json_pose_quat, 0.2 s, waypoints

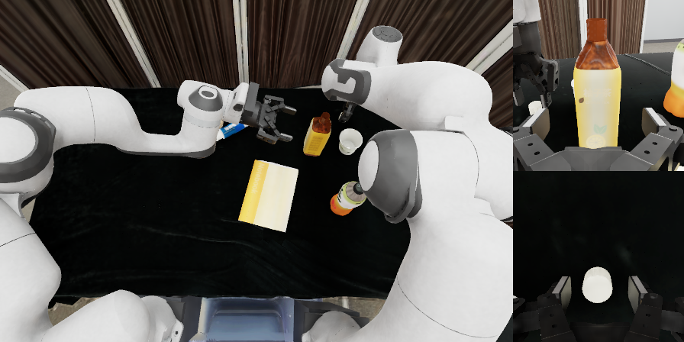R 696 -293 40, 0 0 -100, 96 -29 0, 52. L 574 -100 133, -9 -96 -25, -100 9 0, 85. Camera 140 -30 850, 36 3 -93, 8 -100 0
{"right": {"position": [0.696, -0.293, 0.040], "rotation": [0.000, -0.804, -0.594, 0.000], "gripper": 0.052}, "left": {"position": [0.574, -0.100, 0.133], "rotation": [0.452, 0.533, -0.585, 0.411], "gripper": 0.085}}

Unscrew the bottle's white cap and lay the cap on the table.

{"right": {"position": [0.695, -0.290, 0.084], "rotation": [0.001, -0.805, -0.594, 0.000]}, "left": {"position": [0.574, -0.100, 0.132], "rotation": [0.451, 0.534, -0.586, 0.410]}}
